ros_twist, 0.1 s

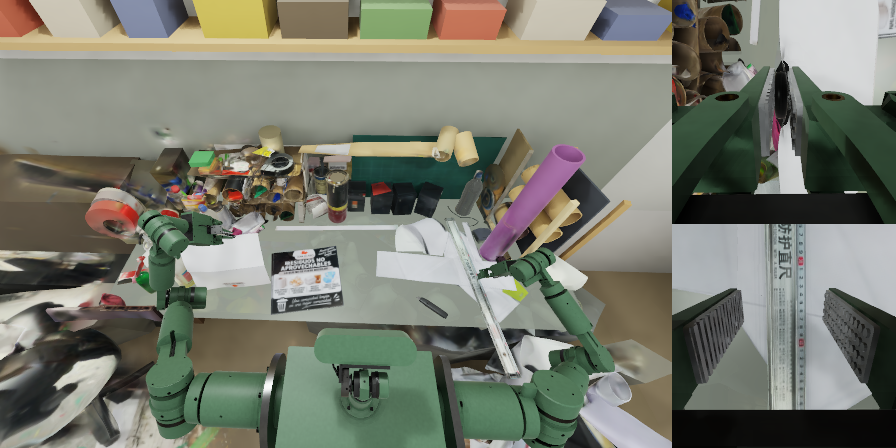R 507 -546 114, 32 3 -95, 10 -99 0, 54. L 515 456 340, 50 -17 -85, -87 -14 -48, 9. Camera -90 38 1190, 62 3 -79, 4 -100 -1

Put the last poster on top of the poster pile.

right_twist: {linear: {x: 0.000, y: 0.000, z: 0.000}, angular: {x: 0.00, y: 0.00, z: 0.00}}
right_gripper: {position: 0.056}
left_twist: {linear: {x: 0.136, y: -0.224, z: 0.021}, angular: {x: 0.00, y: 0.00, z: 0.00}}
left_gripper: {position: 0.000}
